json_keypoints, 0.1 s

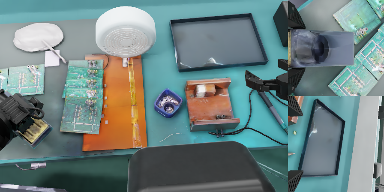R 484 -340 143, 78 22 -58, 28 -96 0, 108. L 381 393 73, 17 21 -96, 75 -67 -1, 84. Camera 30 53 911, 44 -3 -90, -8 -100 0
{"right": {"points": [389.9, -366.7, 213.6, 465.8, -278.6, 143.1, 501.3, -401.4, 143.7]}, "left": {"points": [360.3, 367.8, 188.7, 420.1, 357.8, 72.8, 342.4, 427.3, 73.6]}}

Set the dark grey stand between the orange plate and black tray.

{"left": {"points": [361.7, 367.3, 191.9, 413.4, 365.3, 76.4, 353.6, 418.8, 76.6]}}
